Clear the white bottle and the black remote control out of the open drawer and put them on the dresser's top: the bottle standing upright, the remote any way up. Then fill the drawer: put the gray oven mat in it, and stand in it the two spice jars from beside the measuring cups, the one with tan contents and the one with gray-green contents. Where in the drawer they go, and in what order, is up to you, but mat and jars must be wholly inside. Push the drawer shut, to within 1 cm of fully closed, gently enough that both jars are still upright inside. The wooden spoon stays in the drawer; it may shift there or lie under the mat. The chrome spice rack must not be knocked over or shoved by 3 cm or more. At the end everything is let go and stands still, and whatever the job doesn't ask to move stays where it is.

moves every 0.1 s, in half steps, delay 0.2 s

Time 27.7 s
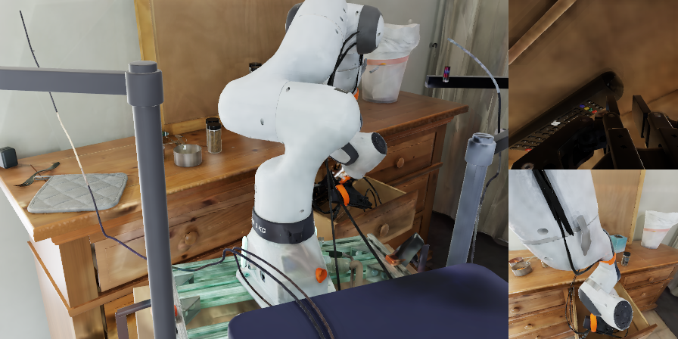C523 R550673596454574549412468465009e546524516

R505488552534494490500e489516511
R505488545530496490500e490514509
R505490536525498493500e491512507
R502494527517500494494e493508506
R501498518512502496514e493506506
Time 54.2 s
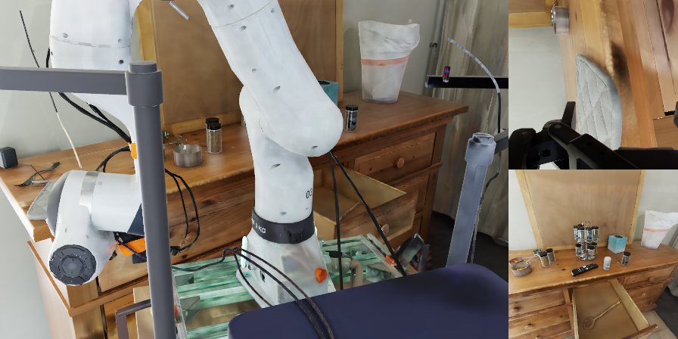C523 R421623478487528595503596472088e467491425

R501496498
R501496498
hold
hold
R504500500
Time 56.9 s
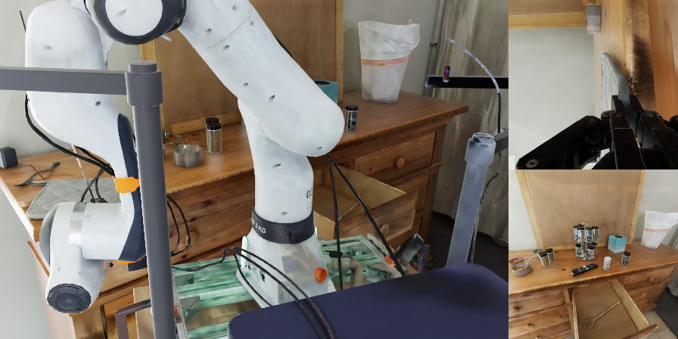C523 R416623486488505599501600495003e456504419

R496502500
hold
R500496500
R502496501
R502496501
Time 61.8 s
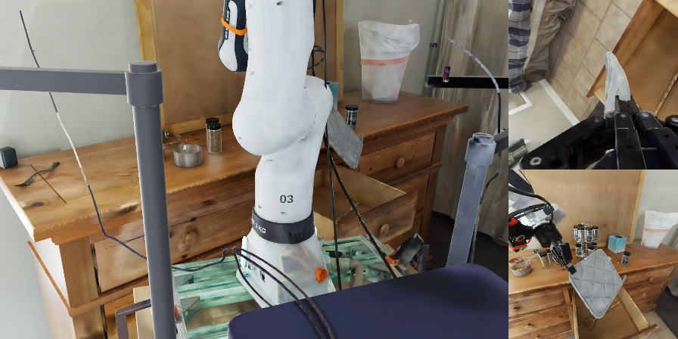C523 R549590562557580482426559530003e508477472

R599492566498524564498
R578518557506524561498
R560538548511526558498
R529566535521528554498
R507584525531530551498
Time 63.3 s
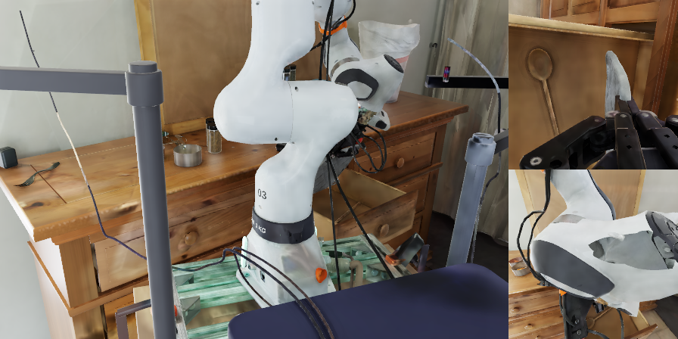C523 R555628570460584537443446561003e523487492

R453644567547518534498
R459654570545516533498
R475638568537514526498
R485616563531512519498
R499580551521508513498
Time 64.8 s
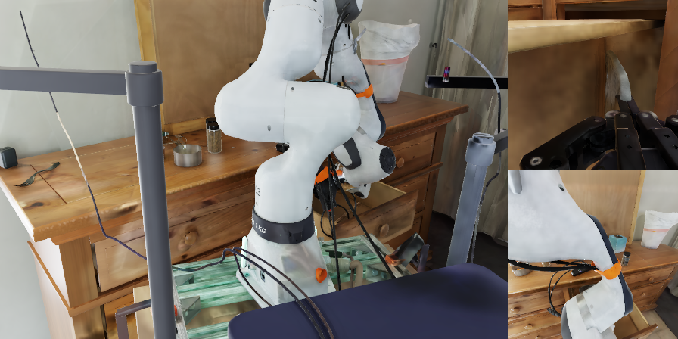C523 R544657583449555567467416544003e533512514

R499496502
R498494499
R499496497
R499496497
R499496497
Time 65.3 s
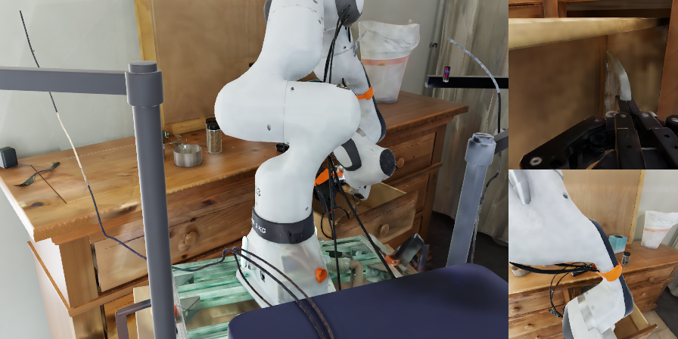C523 R544657583449554567467416543003e533513514

R499496497
R499496497
R499496497
R499496497
R499496497
R499496497
R499496497
R499496497
R497496497
R498498495
R498498495
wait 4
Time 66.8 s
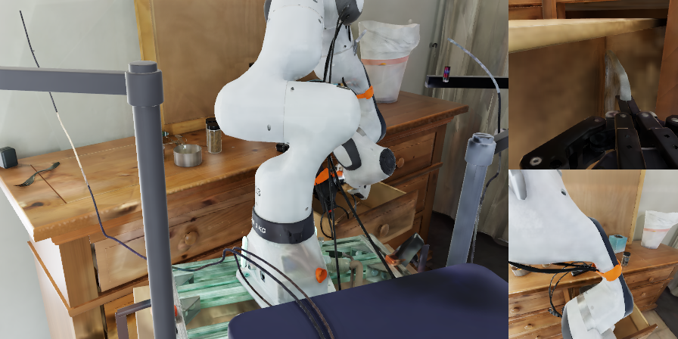C523 R543657583449554567468416544003e533512514

hold
R500528500489500491540
R503552499477500482540
R503574499466500473540
R501588503460500471538
R503592508460502471529
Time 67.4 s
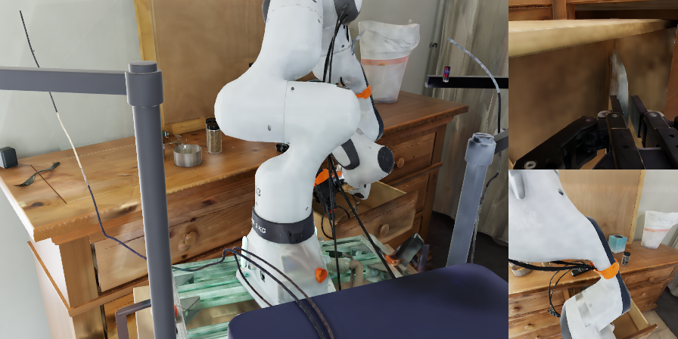C523 R544661581453562563462422549023e530513515

R508598507460502471520
R516590502463502474510
R524580499467500476500
R533532487474500483500
R539488477485498490500
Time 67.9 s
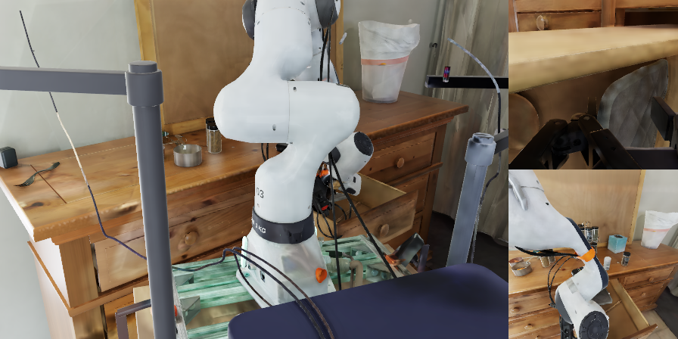C523 R542672580465581547451441564053e521515518

R528440468496486490518
R508404458503474488518
R476366447508456486516
R449342439512440481507
R434328434515430480500
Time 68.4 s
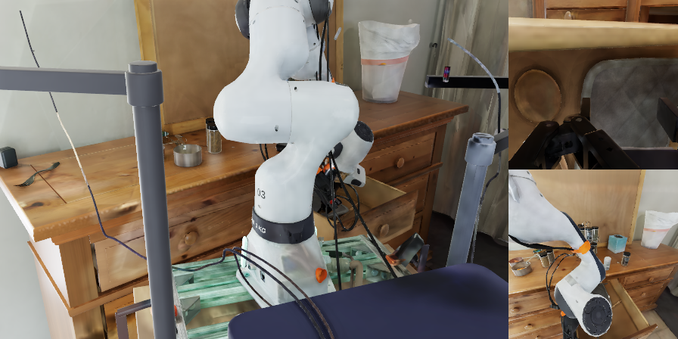C523 R547664575468586541440449561071e517509513

R429322430517426479500
R422326436516426476500
R417330443517426474500
R403340463514426471500
R389348481513428468500
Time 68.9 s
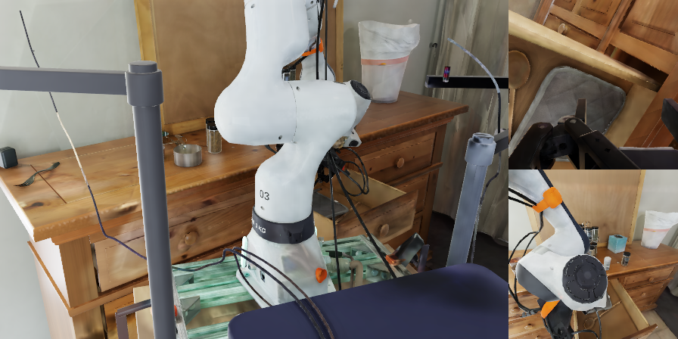C523 R535635566463587532414455524070e514487492

R373366509509434463500
R364380532508440460500
R358400553504448458500
R357416567503452456500
R359432581502460458500
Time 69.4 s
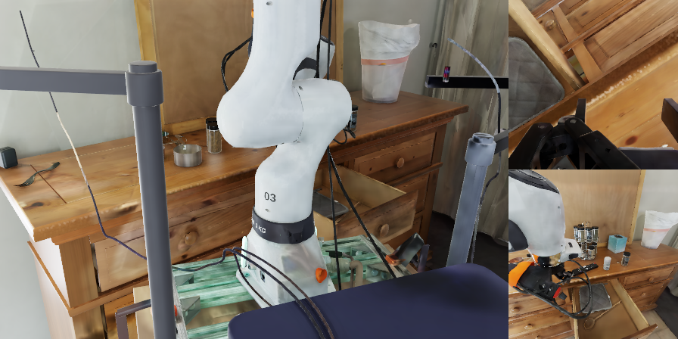C523 R511611566471594520405475479070e515475469

R361442595503464460500
R371458597500474468500
R380476594498482473500
R410494584495490481500
R431506576495496485500
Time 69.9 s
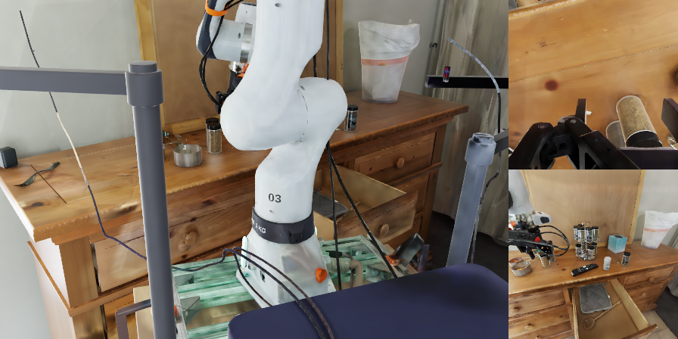C523 R483599577486597517410495456070e511475467

R463512559496500488500
R485512543496502490500
R498510532497502492500
R501506524497504492500
R503504520496504494500
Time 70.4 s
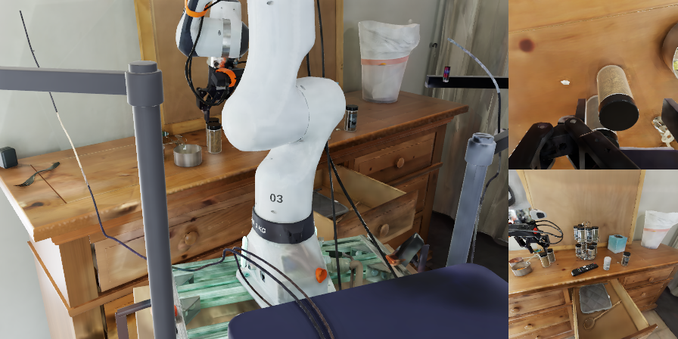C523 R474599583489598516412498453070e504477473

R503504520496504494500
R503504520498502495500
R504504517
R504504510
R505502504
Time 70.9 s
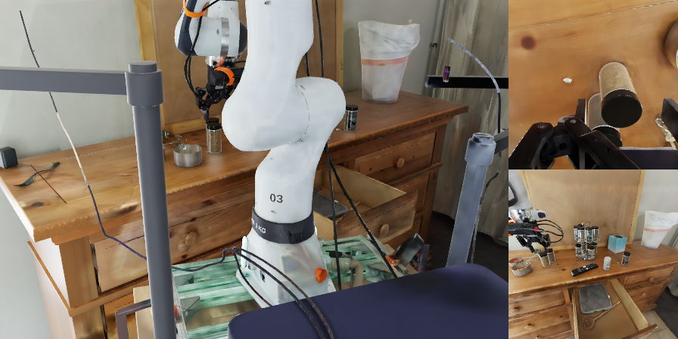C523 R474599586491598515411499454070e502478474

hold
R503498497
R501496496
R500496496
R500496496
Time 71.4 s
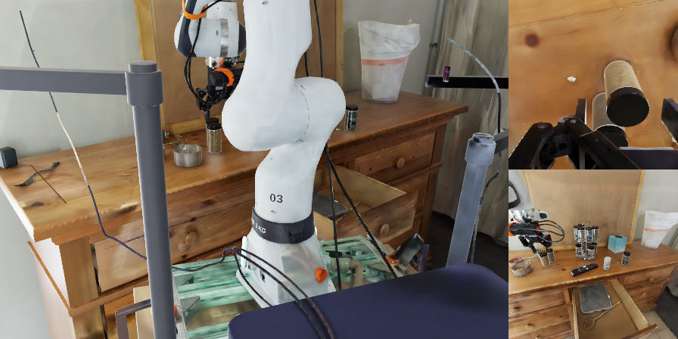C523 R474600587492599515411500455070e501479476

R500496496
R500496496
R500496496
R500496496
R500496496
R500498496
R500500494
R500502494
R500502496
R500502496
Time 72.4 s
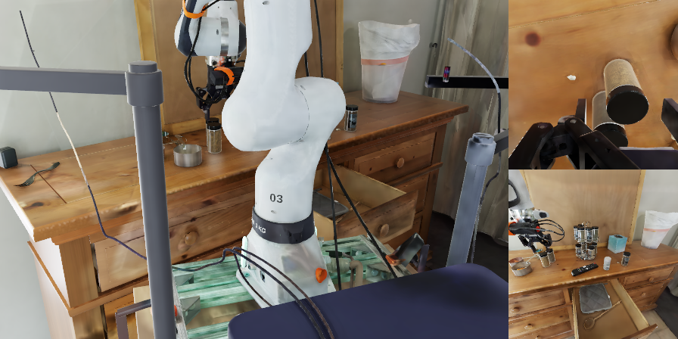C523 R474599587492598515411500455070e502479475

hold
hold
hold
hold
hold
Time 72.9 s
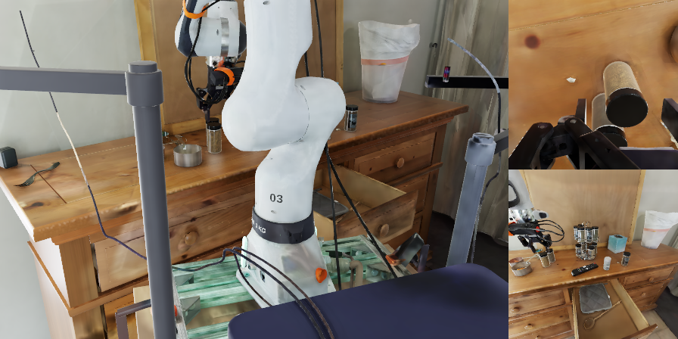C523 R474599586492599515411499455070e501479476

R487520510
R475540518
R473560524
R475578531
R481578537
R486570540
R491554539
R491542539
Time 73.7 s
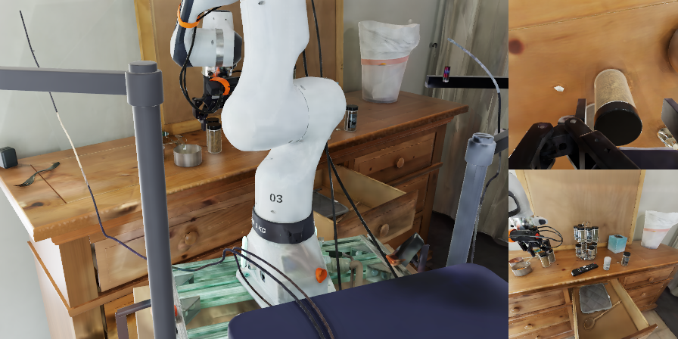C523 R471609585493599514411500454070e498481479

R490528535
R491520533
R490514530
R491512529
R491512529503502503460
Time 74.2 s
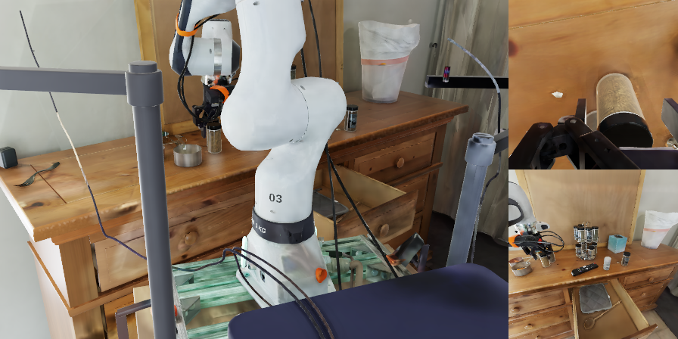C523 R471613587493599514411500454070e495483483

R491512527503502503460
R495512524504500501460
R497512518502500501460
R498508510502500501460
R499506502500500500460
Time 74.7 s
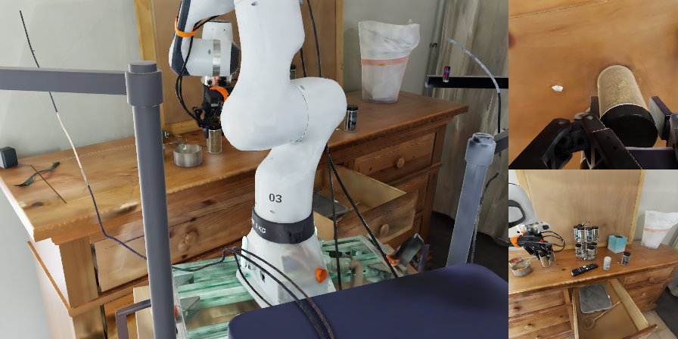C523 R470613590492598515411500454044e495484484

R501506498500500500460
R501506496498500499460
R501506496
R501506496
R500506496
R500506496
R507474492
R515444489
R553428470498498499490
R589412450498496499490
R635416427498492499490
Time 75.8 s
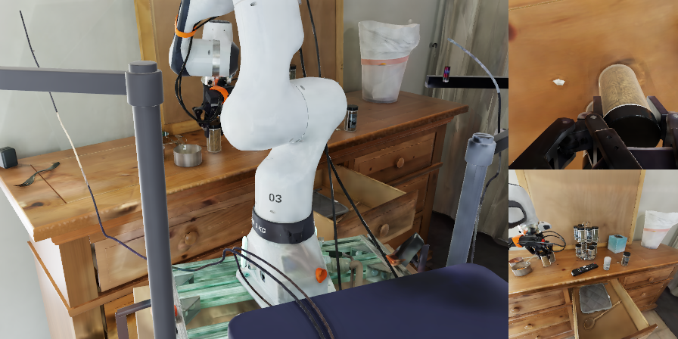C523 R471612591491598516411500454044e496484483

R663426406498490499490
R678444399496488500490
R680458400495488502490
R675474413495488502490
R672488425497488503490
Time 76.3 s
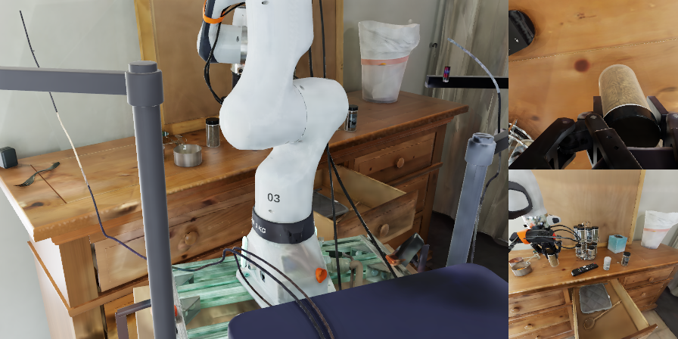C523 R496603586493598517412502452044e506478476

R668500441497486503490
R666510452497486503490
R662518462498488506490
R661524470498490506490
R658542477497490503490
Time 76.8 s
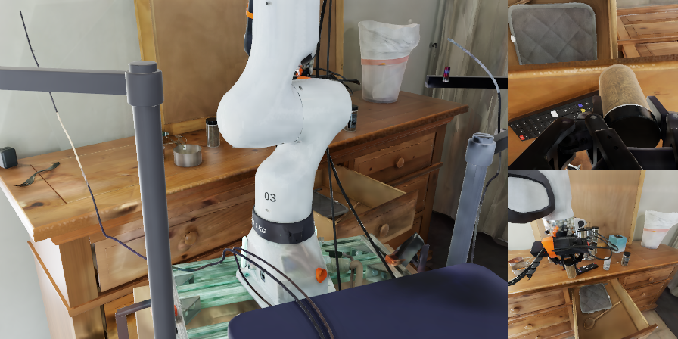C523 R535604577492598516416502446044e516476473

R658552488497490503490
R650572496495490502490
R646588501495492502490
R634610504495492502490
R624626509495494502490
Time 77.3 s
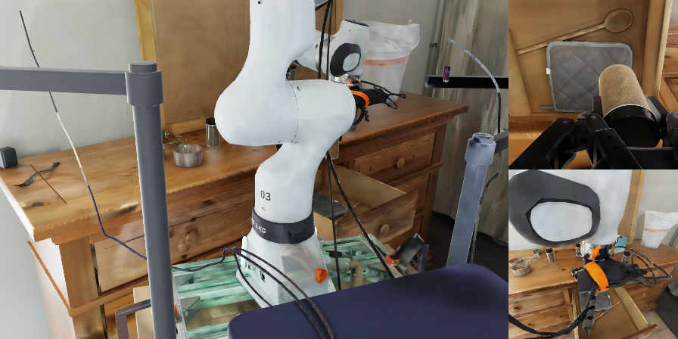C523 R566615572491598516418501442044e520482484

R607640513497494503490
R599648516
R583656518
R575660522
R557650525
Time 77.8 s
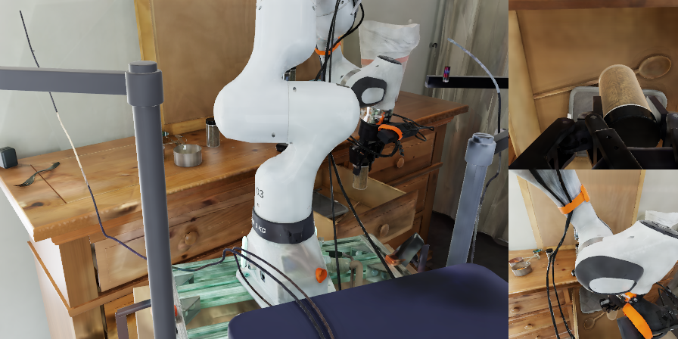C523 R587642570489599513420499440044e528499504

R541640527
R525606529
R516576530
R511542530
R510518530505500498490
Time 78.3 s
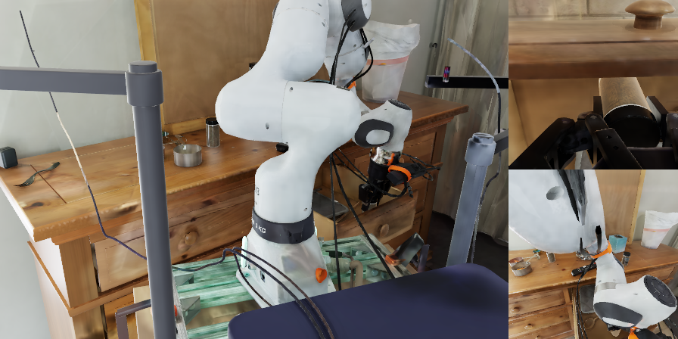C523 R593670569488599511420497440044e539518515

R510504528505500498490
R510502523
R508502518
R507500516
R506500513
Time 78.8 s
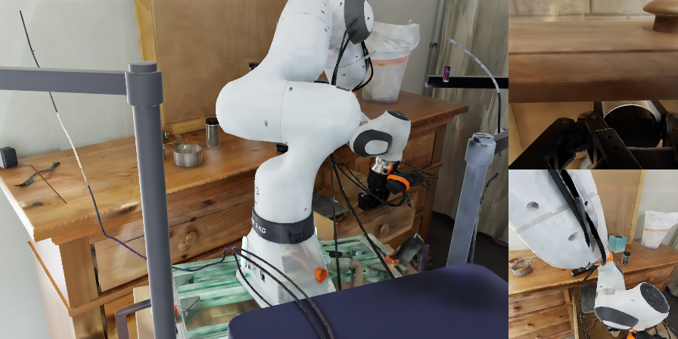C523 R594674571488599512420498440044e540523517

R504500512
R504500512
R504500512
R504500512
R504500512
R503500508
R501498503
R501498503503498497521
R501498503501500496521
R501498503501500496521
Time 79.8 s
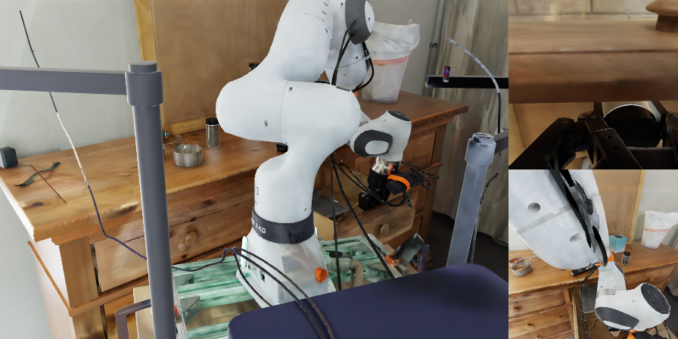C523 R594674572488598513420498440044e541523517

R501496503501500498514
R501488507503500499505
R504482510
R504480512
R501482509
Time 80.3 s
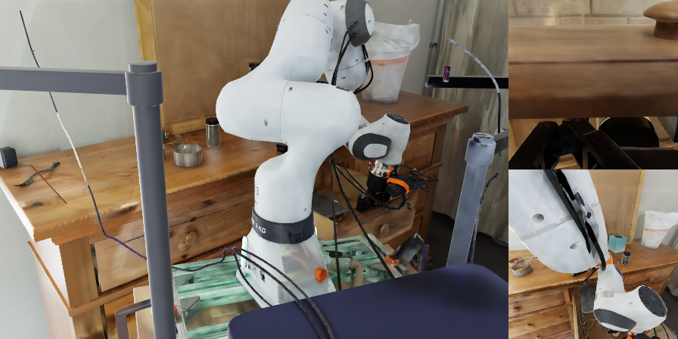C523 R594677571489599513420499440064e541524518

R499484504
R497488501
R496492499
R494496493
R495466491
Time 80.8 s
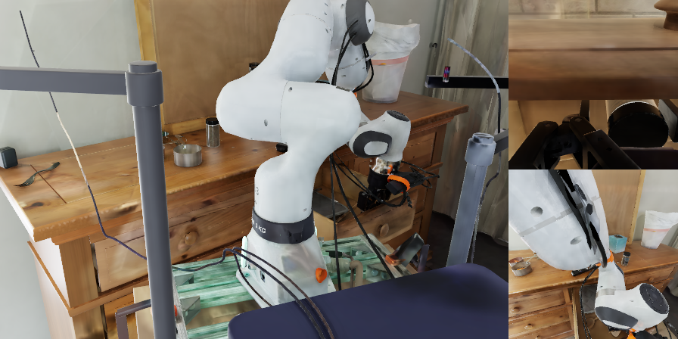C523 R595674573490598514420500440064e541523517

R494432489
R480382490497502501506
R464344488496502500506
R425332489495508502505
R387336491492512503500
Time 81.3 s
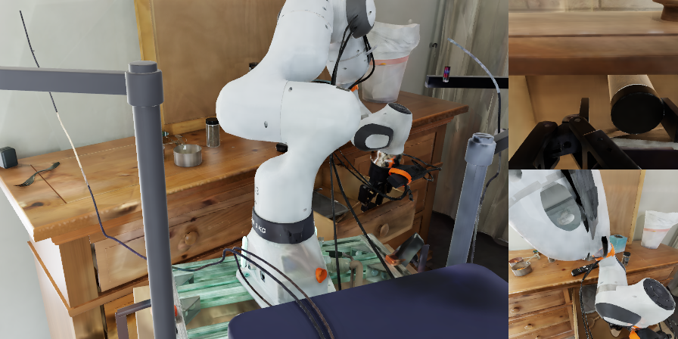C523 R595664574490598517420502440070e538515513

R357354492492514503500
R343370493490514503500
R338386495491514501500
R341394499491514501500
R343406504492514499500
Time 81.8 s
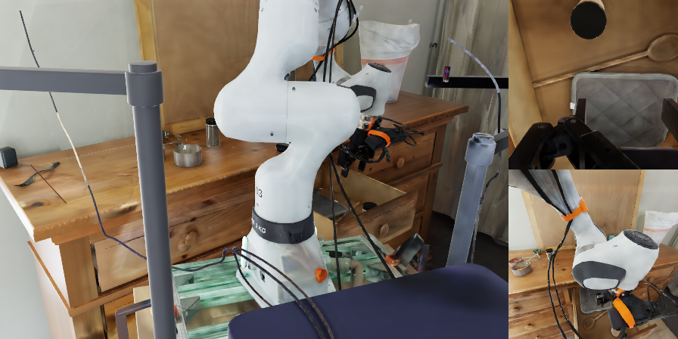C523 R572637579490598517417501444070e525495502

R347412512494512498500
R346422518494512498500
R347428522495510496500
R350432526495510496500
R351434528495510496500
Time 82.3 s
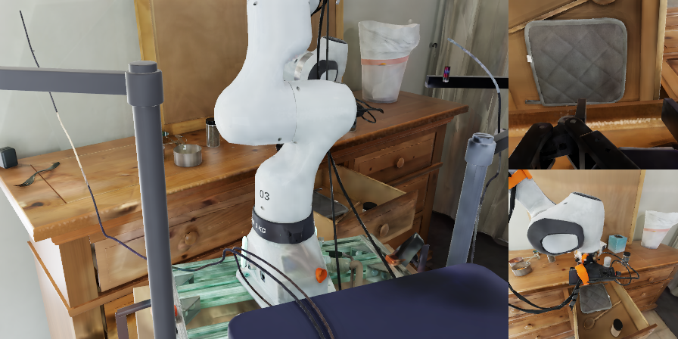C523 R544622583489598516415499448070e513485491

R352434531495510496500
R351434533495510496500
R351434537495510496500
R352434542495510496500
R352440546495510496500
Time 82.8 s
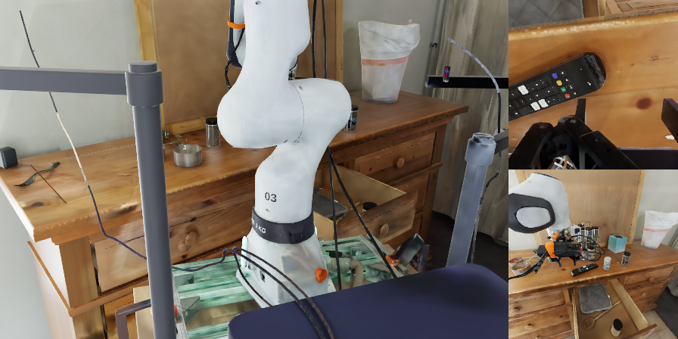C523 R509610590489598517413499450070e506481482

R351448550494510493500
R360462549494510493500
R370476551495508491500
R399494548496508490500
R425508543496508490500
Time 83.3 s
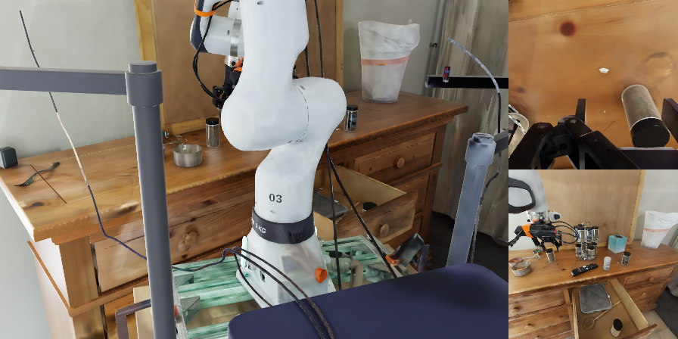C523 R479599596486598517413496452070e500481481

R460514536494508487500
R485514526494506487500
R500510522496506490500
R506508517496506490500
R507506516496506490500
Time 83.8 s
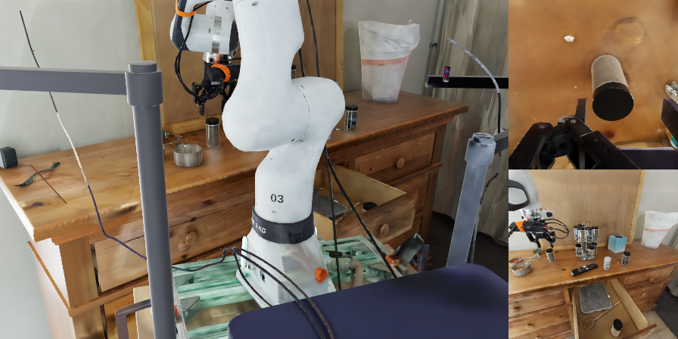C523 R469599599487598517412497452070e494484483

R507506514496506490500
R507506514497506490500
R504506510499504493500
R501504507
hold
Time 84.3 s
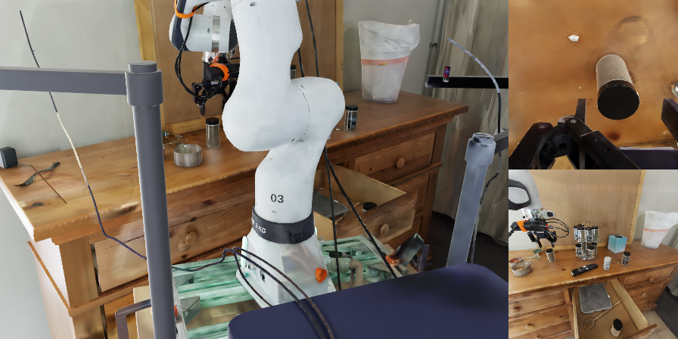C523 R470599601491598515411499454070e493485485

hold
R500498496
R500498496
R500498496
R500498494
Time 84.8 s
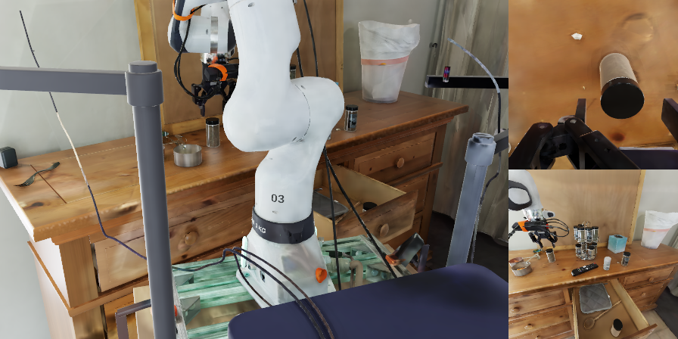C523 R469600602493599515411500454070e492486485

R500498496
R500498496
R500498494
R500498494
R500498496
R500498494
R500498494
R500498494
R500498496
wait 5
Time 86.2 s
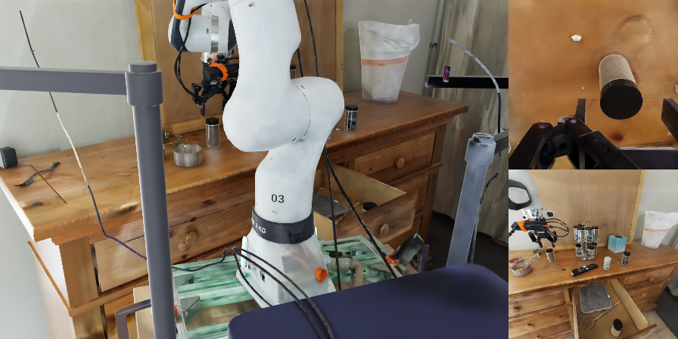C523 R469600601492599515411500454070e492486486

hold
R497530507
R493560512
R493578517
R493590527
R495580533
R495566533
R495542533505500504500
R495522533504500506500
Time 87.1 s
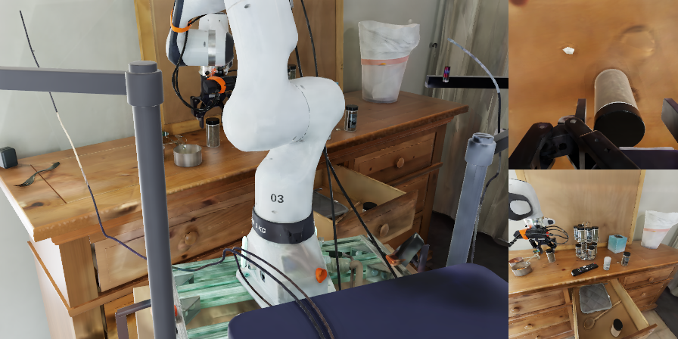C523 R469611600494599513411501454070e489489489

R495512533504500506460
R496508531504500506460
R494510530505500504460
R495510528505500504460
R497510525503500503460
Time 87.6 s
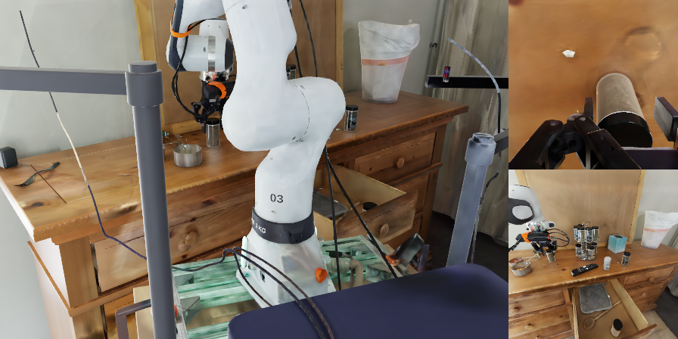C523 R469613600493599514411500454048e489490490

R497512518501500503460
R497510512502500501460
R499510504500500500460
R500510500
R501510498
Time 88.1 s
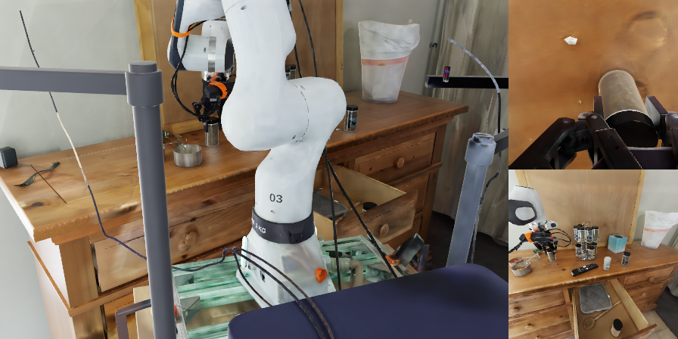C523 R468613604491598515411499454043e489491492

R501510498
R501510498
R509476495
R516444491
R557424476501498498490
R597406457499496497490
R641410427496492499490
R669420402494490500490
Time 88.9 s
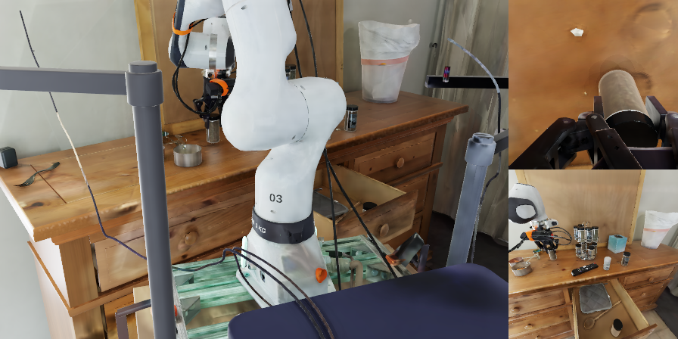C523 R472608606492598518411501454043e492489490

R681442383494488500490
R679460371493486501490
R671482364493486501490
R662498365495486502490
R657512367497486503490
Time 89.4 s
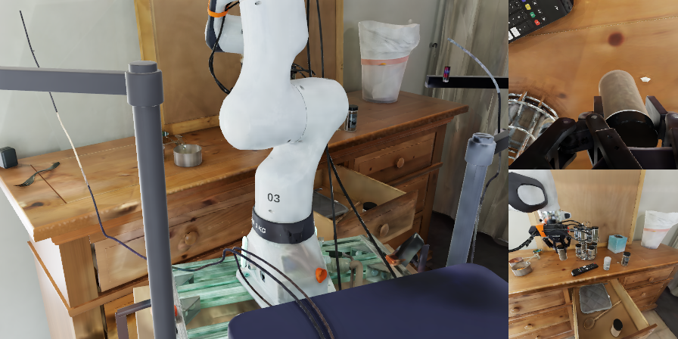C523 R505599596492598516414501450043e505481481

R654520374499486502490
R649536381499486502490
R642550387501486503490
R631572400501488503490
R621590409503492503490
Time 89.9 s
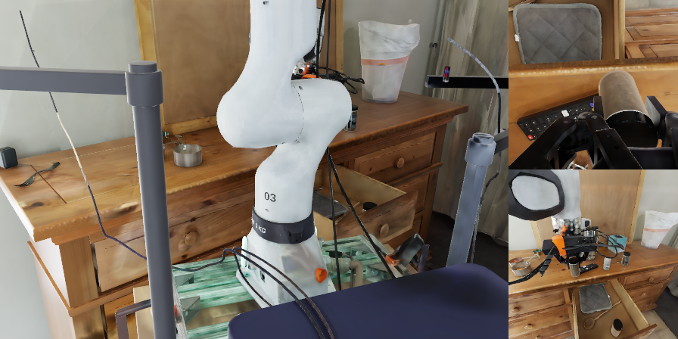C523 R538606577492599513418501443043e515477475

R613616423501494503490
R609636434
R598656444
R589668456497496497490
R577676470497496497490
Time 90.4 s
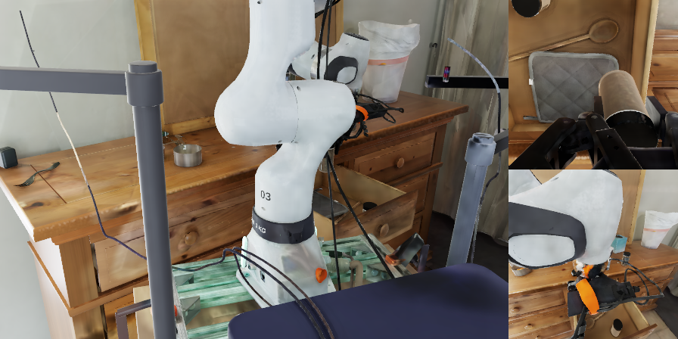C523 R561625563488598515419499441043e520483485

R569680483
R553672496
R540664503
R523630512
R515600517
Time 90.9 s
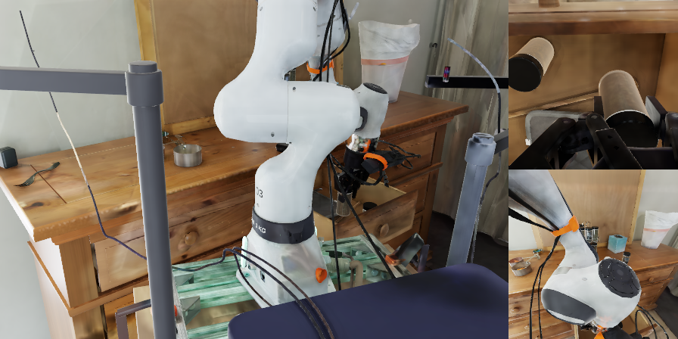C523 R572658556488598513420498440043e527500506

R510562519
R507534520
R508516518
R507506514
R506504511
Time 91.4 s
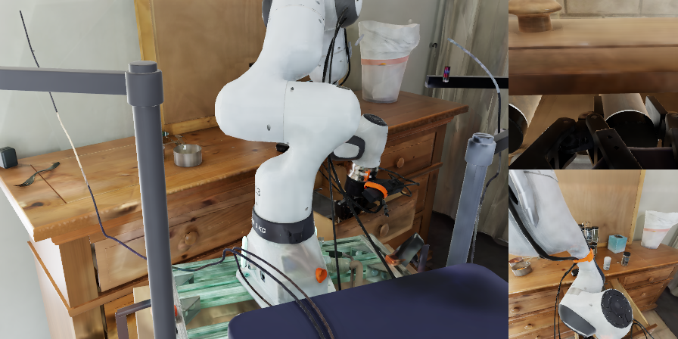C523 R573674556488599512420498440043e532513515

R506504507
R504504506
R505504504
R505504504
R505504504
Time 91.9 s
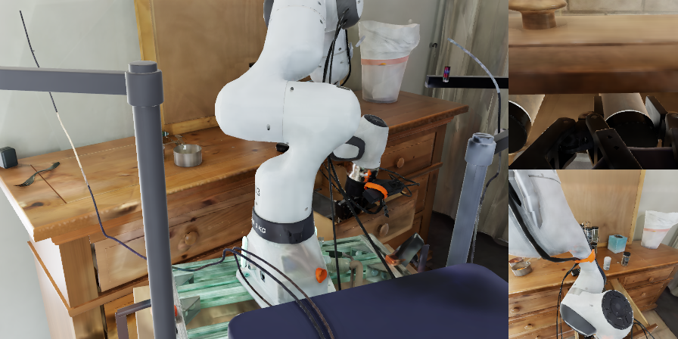C523 R574674557488598513420498440043e533514515

R505504504
R505504504
R505504504501500496520
R505504504501500496520
R505504504501500498520
R505502504499500497513
R505496504
R503490503
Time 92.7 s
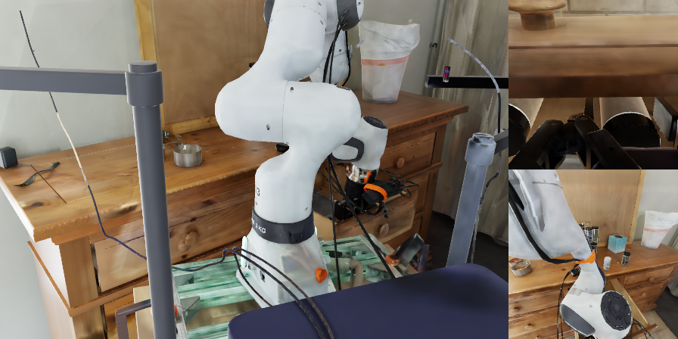C523 R574675557489598513420499440063e533514515

R499488502
R498490499
R496490499
R496490499
R496490499
R496490499
R498458495
